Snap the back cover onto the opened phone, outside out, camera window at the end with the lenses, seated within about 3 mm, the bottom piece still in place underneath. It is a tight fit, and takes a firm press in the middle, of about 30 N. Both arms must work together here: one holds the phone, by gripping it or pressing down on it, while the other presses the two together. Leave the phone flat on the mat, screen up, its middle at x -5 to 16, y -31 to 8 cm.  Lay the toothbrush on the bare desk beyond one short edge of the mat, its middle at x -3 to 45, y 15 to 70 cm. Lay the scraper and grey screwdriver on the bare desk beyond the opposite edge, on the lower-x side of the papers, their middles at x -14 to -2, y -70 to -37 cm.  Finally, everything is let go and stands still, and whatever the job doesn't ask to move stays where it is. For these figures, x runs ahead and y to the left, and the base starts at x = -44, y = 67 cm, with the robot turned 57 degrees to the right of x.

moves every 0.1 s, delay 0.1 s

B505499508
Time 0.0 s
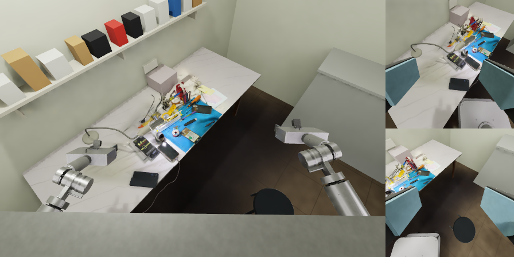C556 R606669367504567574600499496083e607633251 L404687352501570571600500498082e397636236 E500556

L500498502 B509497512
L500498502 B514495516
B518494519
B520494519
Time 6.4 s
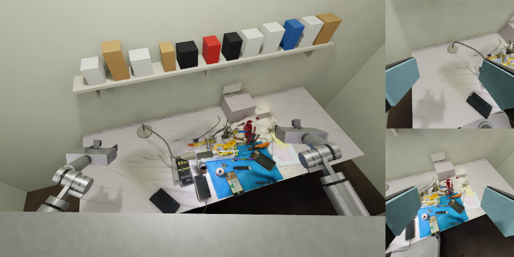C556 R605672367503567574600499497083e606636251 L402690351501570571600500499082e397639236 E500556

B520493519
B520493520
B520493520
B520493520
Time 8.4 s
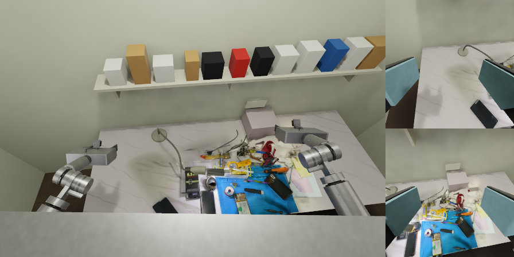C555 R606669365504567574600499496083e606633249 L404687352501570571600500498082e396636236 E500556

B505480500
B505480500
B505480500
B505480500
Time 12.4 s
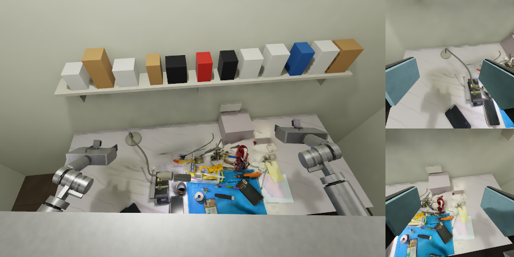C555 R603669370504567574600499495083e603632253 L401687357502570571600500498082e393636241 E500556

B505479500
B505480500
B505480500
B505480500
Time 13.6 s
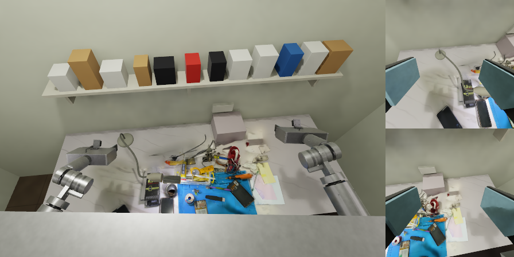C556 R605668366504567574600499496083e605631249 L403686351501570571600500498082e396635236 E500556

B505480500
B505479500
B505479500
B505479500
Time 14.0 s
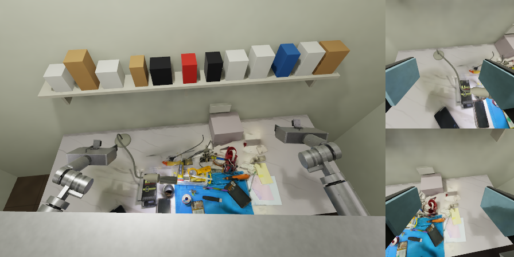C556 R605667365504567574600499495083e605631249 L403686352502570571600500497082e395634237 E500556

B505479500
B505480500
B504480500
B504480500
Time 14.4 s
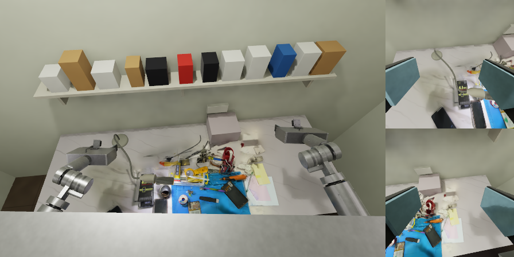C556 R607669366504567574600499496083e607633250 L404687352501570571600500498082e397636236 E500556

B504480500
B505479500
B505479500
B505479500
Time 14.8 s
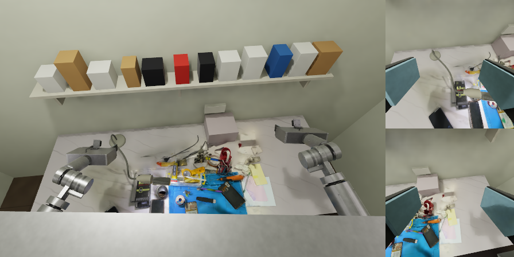C555 R605668365504567574600499496083e606632249 L403686351501570571600500498082e396635236 E500556

B505479500
B505480500
B505480500
B505480500
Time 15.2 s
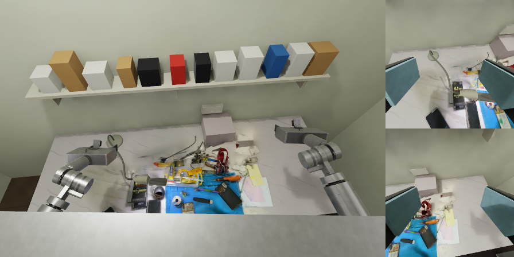C555 R607667368503567574600499497083e608631252 L405685352501570571600500499082e399634237 E500556

B505480500
B505479500
B505479500
B504479500
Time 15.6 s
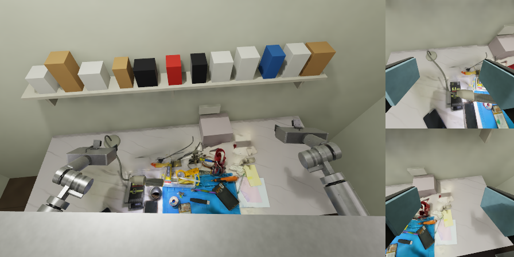C556 R603670365503567574600499497083e604634249 L401688349501570571600500499082e395637234 E500556

B504480500
B504480500
B505480500
B505480500
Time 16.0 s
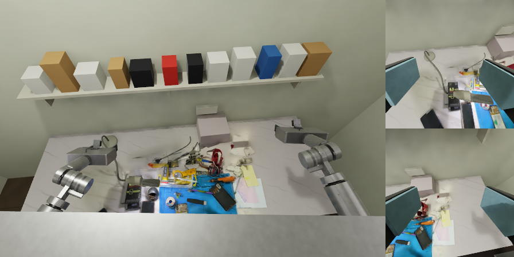C556 R607670363504567574600499496083e607633247 L405688350501570571600500498082e397636234 E500556

B505479500
B505479500
B505479500
B504484500
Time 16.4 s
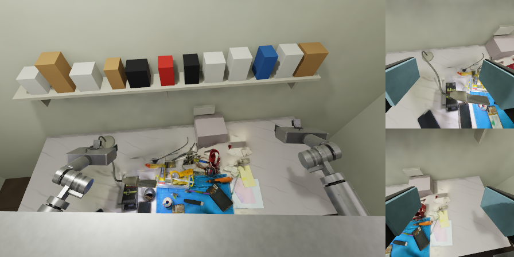C556 R606670365503567574600499497083e608633248 L404688349501570571600500499082e398637234 E500556

B503489500
B502494500
hold
hold
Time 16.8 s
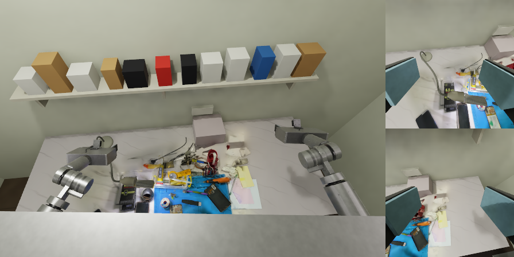C555 R606668365504567574600499496083e605631249 L404686352502570571600500498082e396635237 E500556

hold
R494501497498502502500 L506500498500503501500
R489502493497505504500 L512499497500506501500
R476504486494510509500 L526498494499513502493
R465507480491514513500e479500503 L537497491499519504493
R455508476489517516491e473499505 L545496489499523505491
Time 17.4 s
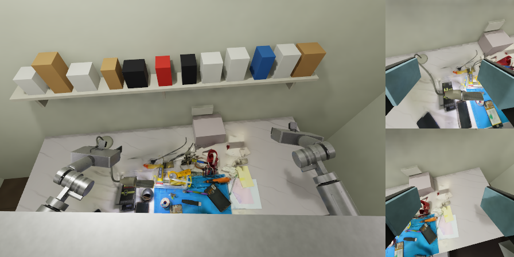C555 R599670360505573568598508483083e599632249 L412685350510571570599503483078e392634237 E500556

R453509472487519517491 L550496488498525506493
R448508472487520518492 L551495488498526506491
R449508472487521518494 L552494488499527505493
R449508472487520519493e475494505 L551495488499527505490
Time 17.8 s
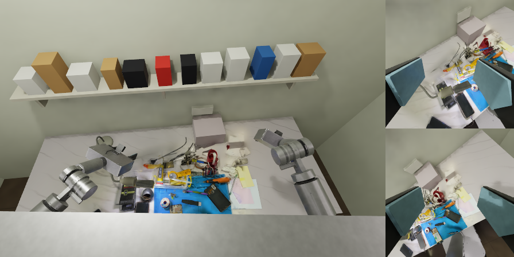C555 R579674348503586551584526452073e584631251 L434684343529574560585509448066e384632243 E500556

R449508472486520519494e483495504 L551495488499526505492
R452508472486520517493 L551495489499526506490
R449508472487520517494 L552495488499526506493
R449509471487520518492e489497496 L551494489499526505491
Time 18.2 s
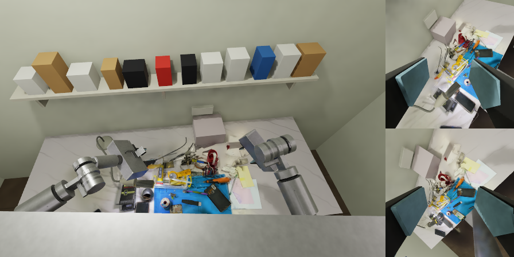C555 R558678337491594534555533423064e573628252 L456682337544578544557513419054e382629258 E500556

R450509471487520518494 L551494489499527505493
R453509471486520517493 L551493490499527505490
R451509470486520518494e502502493 L552493489499526505492e540491532
R453509471487519517493 L546494491500523505492e546495522
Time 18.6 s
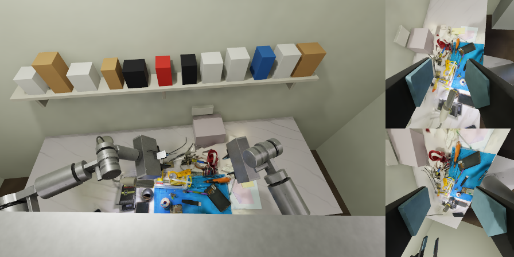C555 R536681325472594521518526405056e570628250 L477680331551583522518514403042e389623276 E500556

R455510471487519517494 L543494491499520503494
R459511476489517514494 L529496494499514503500
R465513481491513511500e504502491 L518496497500508502500e525499502
R476513489494507507500e506502498 L508498499500503501500e519506491
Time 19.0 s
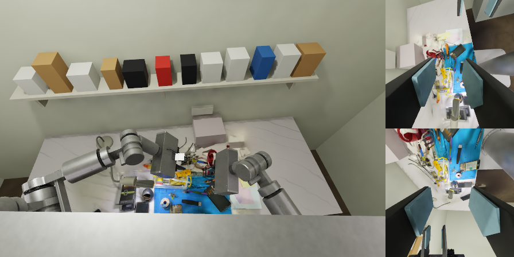C555 R519685315457589515490512401049e569628245 L492678327552585508494513401035e404620284 E500556

R487515495497503503500 L504500499
R492510499
R496506499
R498503500e512502507 Le505504494
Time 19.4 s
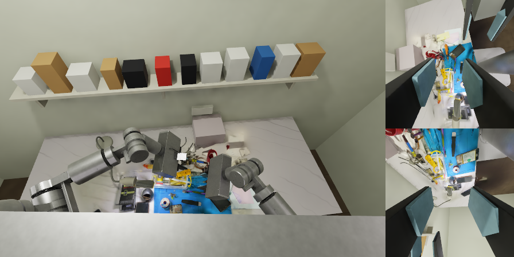C555 R511690312451586514482505402048e570629244 L494678327551586507491513401035e408621282 E500556

Re513502507 Le504504494
R503501501 L501499499
hold
hold
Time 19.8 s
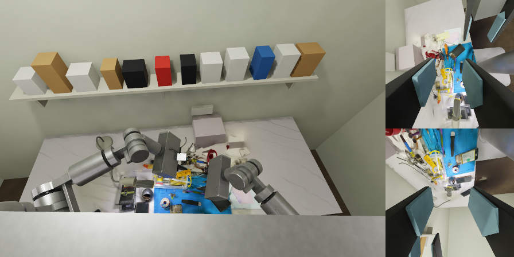C555 R511691312451586513482504402048e573629245 L494678327551586507491513401035e409622281 E500556

hold
hold
hold
R500507500e500507500 L500507500e500507499
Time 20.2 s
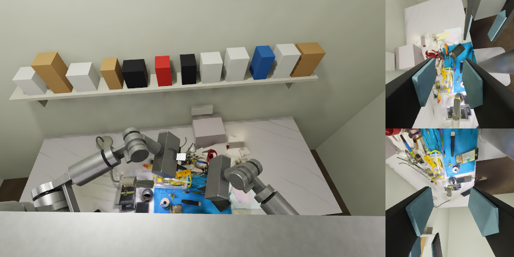C555 R511691312451586513482504402048e573630245 L493678327550586507491513401035e409623281 E500556

R500514500e500514500 L500514500e500514499
R500518500e500518500 L500518499e499518500
R500518500e500518500 L500518500e499518500
R500518500e500518500 L500518500e500518500
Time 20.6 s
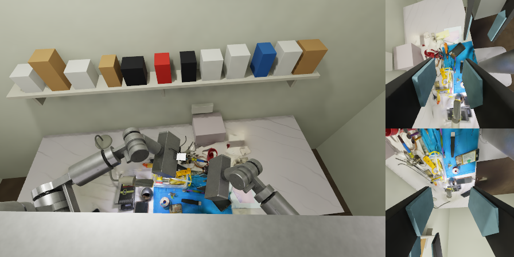C556 R511692312451586512483505402048e574630246 L493679327550586507492513401035e410623279 E500556

R500518500e500518500 L500518500e500519499
R500518500e500518500 L500518500e500518500
R500519500e500518500 L500518500e499518500
R500519500e500518500 L500518500e499518500
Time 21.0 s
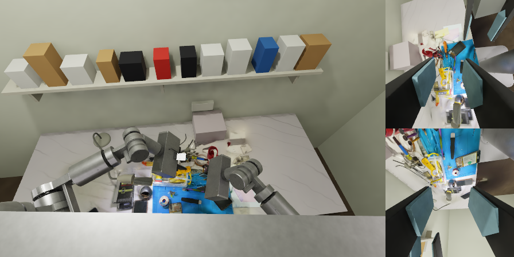C556 R510693312451586513482505402048e573631245 L492680327550586507492513401035e409624280 E500556

R500518500e500518500 L500518500e500518499
R500517500e500518500 L500518500e500518499
R500518500e500518500 L500518500e499518500
R500518500e500518500 L500519500e499518500
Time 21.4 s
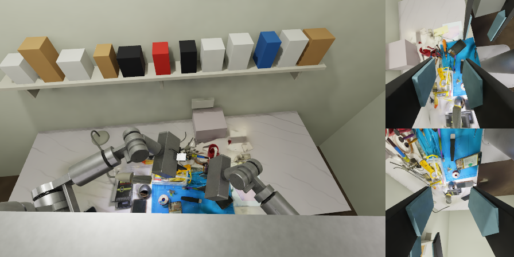C555 R509692314451586513482505402048e572630247 L492680329550586507491513401035e408623283 E500556

R500518500e500518500 L500519500e499518500
R500518500e500518500 L500518500e500518500
R500518500e500518500 L500518501e500519499
R500518500e500518500 L500518501e500518500
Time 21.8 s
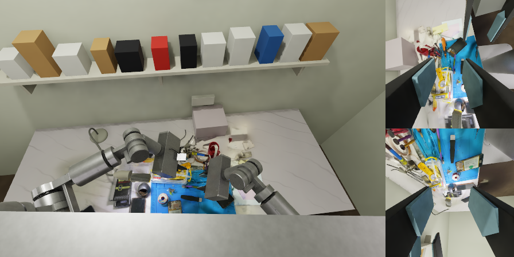C556 R510691309451586513482505402048e573629243 L492678324550586507491513401035e409622277 E500556

R500518500e500518500 L500518500e499518500
R500518500e500518500 L500518500e499518499
R500518500e500518500 L500518500e500518499
R500518500e500518500 L500518500e499518499
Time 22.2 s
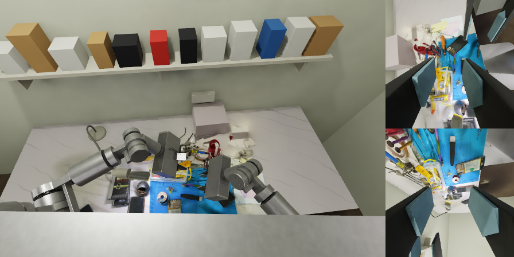C555 R505691316451586513483505402048e568629250 L488678331550586507492513401035e404622284 E500556

R500518500e500518500 L500518500e499518500
R500518500e500518500 L500517500e499518500
R500518500e500518500 L500517500e499518499
R500518500e500518500 L500518500e499519499
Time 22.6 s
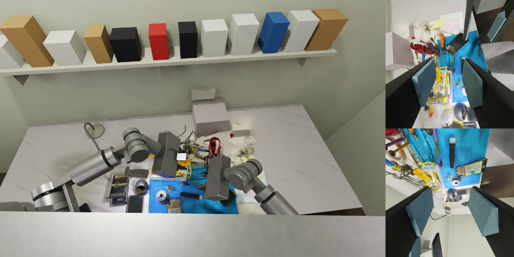C556 R510700311451586513482505402048e573638244 L493687326550586507492513401035e409631279 E500556

R500518500e500518500 L500518501e499518499
R500518500e500518500 L500518501e499518500
R500518500e500518500 L499518500e499518499
R500518500e500518500 L499518500e499519499
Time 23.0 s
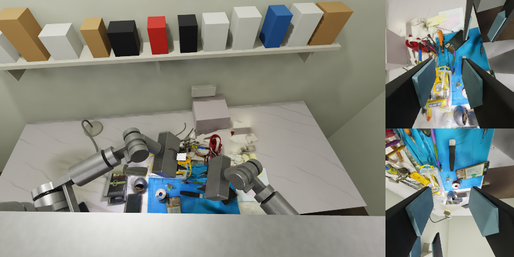C556 R510691309451586513483505402048e573629243 L493678324550586507492513401035e409621277 E500556

R500518500e500518500 L500518500e499518499
R500518500e500518500 L500519500e499518499
R500518500e500518500 L500519500e499518499
R500518500e499518500 L500518500e499518500
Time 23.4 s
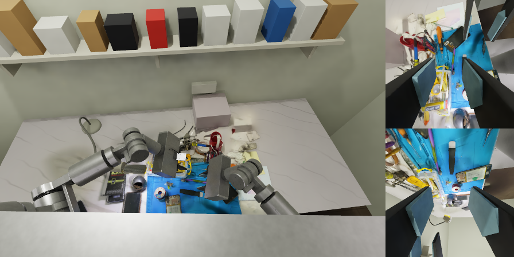C555 R511692312451586513483505402048e574630246 L494679327550586507492513401035e410623280 E500556

R500518500e500518500 L500518500e499518500
R499518500e500518500 L500518500e500518499
R500518500e500518500 L500518500e500518499
R500518500e500518500 L500518500e499518500
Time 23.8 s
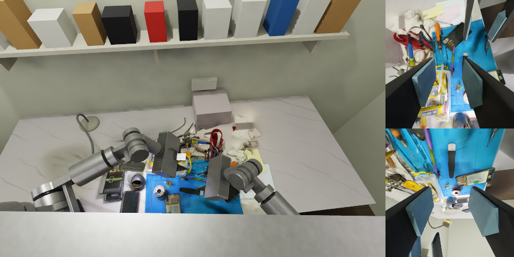C555 R508689313451586513483505402048e571628247 L491677328550586507492513401035e407621280 E500556

R500518500e500518500 L500518500e499518500
R500518500e500518500 L500518500e500518499
R500518500e500518500 L500518500e500518499
R500518500e500518500 L500518500e499518500
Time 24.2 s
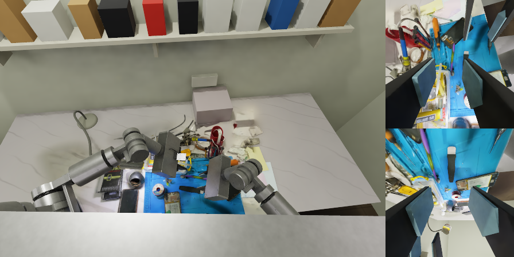C555 R508691315451586512483505402048e572630249 L491679330550586507492513401035e407623282 E500556

R500518500e500518500 L500518500e499518500
R500518500e500518500 L500518500e500518500
R500518500e500518500 L500518500e500518499
R500518500e500518500 L500518500e500518500
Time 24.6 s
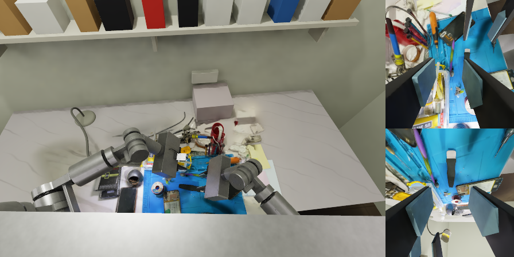C555 R510694311451586513483505402048e573632245 L493681326550586507492513401035e409625278 E500556

R500518500e500518500 L500518500e500518500
R500518500e500518500 L500518500e500518500
R500512500e500512500 L500512500e500512500
R500506500e500506500 L500506500e499506500
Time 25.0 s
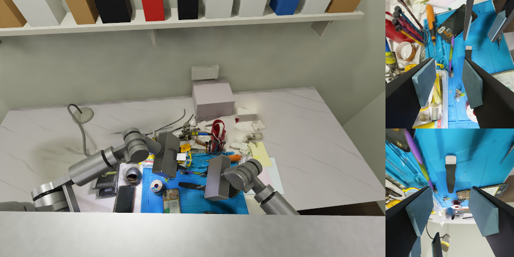C556 R513693312451586512483505401048e576631246 L495680327550586508492513401035e412624279 E500556

R500503500e500504500 L500503500e499504500
R500503500e500505500 L500503500e499505500
R500503500e499505500 L500503500e499505500
R500503501e500504500 L500504501e499504500
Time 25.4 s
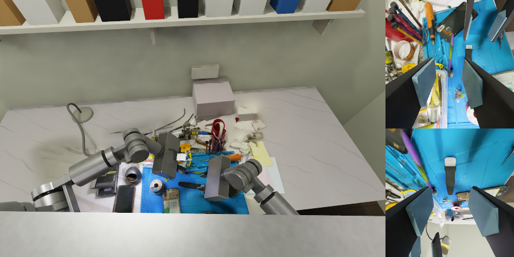C556 R513693311451586512484505401048e576631246 L495680327550586507493513401035e412624279 E500556

R500503500e500503500 L500503500e499503499
R500503500e500504500 L500503500e499504499
R500503500e500505500 L500503500e499505500
R500503500e499506500 L500503500e499506500
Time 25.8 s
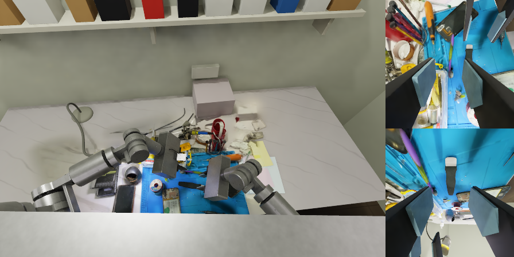C556 R513693312451586512483505401048e576631246 L495681327550586507492513401035e412624279 E500556

R500503500e500505500 L499503500e499505500
R500503500e500503500 L500502500e499504500
R500503500e500504500 L500503500e499504500
R500503500e499505500 L500503500e499505500
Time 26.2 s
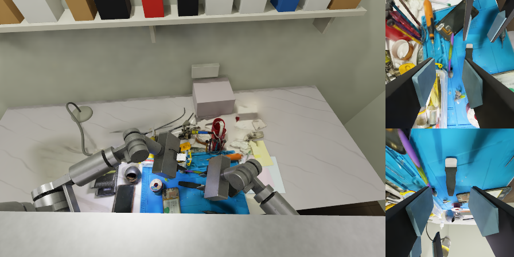C555 R508690316451586513482505402048e571628249 L491677331550586507491513401035e408621284 E500556

R500503500e499506500 L500503500e499506500
R500503500e500505500 L500504500e499505500
R500503500e500504500 L500503500e499504500
R500503500e500504500 L499503500e499505500
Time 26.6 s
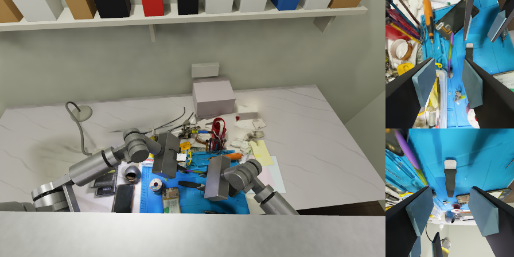C555 R508690316451586513482505402048e571628249 L491677331550586507491513401035e408621284 E500556

R500503500e500505500 L500503500e499505500
Re499505500 L500502500e499505501
Re499503500 Le499503500
Re500501500 Le499501500
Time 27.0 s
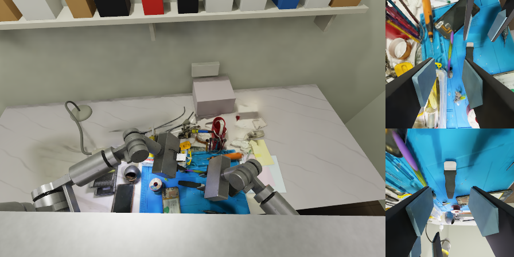C555 R506694311451586513482505402048e569632245 L489681327550586506491513401035e405625280 E500556

Re500501500 Le499501500
Re500501500 Le499501500
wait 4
R498504501
R496508502
R492517502500499500500
R488522503e507498518
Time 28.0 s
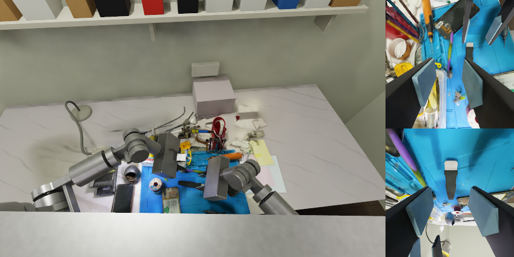C555 R505696312451586513482505402048e569631246 L489681327550586506491513401035e405625280 E500556

R488521503e509498520
R494521504500498498500
R494515502
R494509501
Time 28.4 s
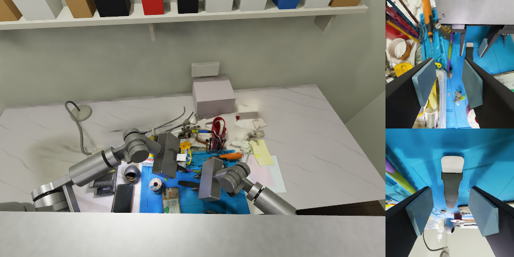C555 R500705314451586512483505402048e570630252 L489681327550586506491513401035e405625280 E500556

R496506500500500500485e507499509
R498504500500500500484e511500510
R503503502501500499480
R501501501500500500485
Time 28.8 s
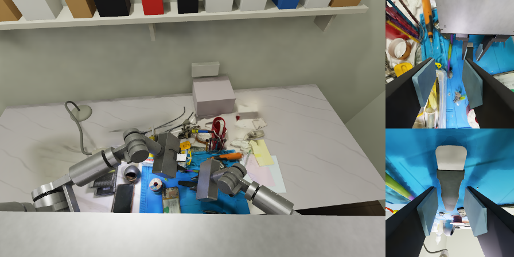C555 R498707313451586512484505401031e571629255 L489681327550586506491513401035e405625280 E500556

R500501499500500500488
R500501500500500500492e510500508
R500501500500500500493e510500508
R503502502501500499493
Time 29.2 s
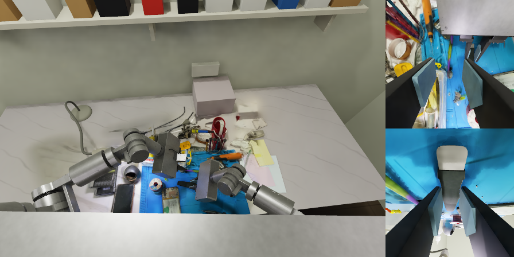C555 R498707314451586512484505401022e573629257 L489681327550586506491513401035e405625280 E500556

hold
hold
hold
hold
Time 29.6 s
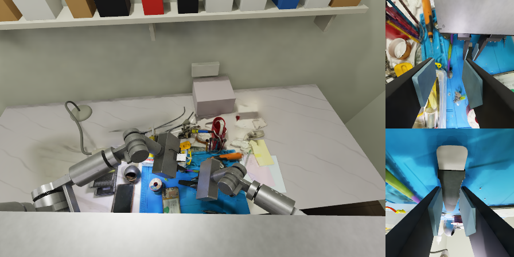C555 R499707314451586513484506401022e573629257 L489681327550586506491513401035e405625280 E500556

hold
hold
hold
R501495499
R502491499
